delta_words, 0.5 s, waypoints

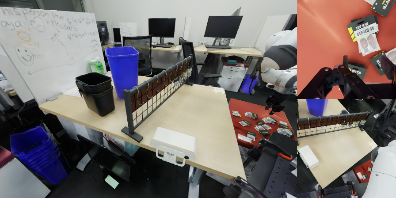R 881 557 685, 0 100 1, -27 1 -96, 58. Camera 460, -1 54 84, 100 1 0

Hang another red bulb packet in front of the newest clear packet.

R right 10 down 9 near 7 ccw 3 close 1
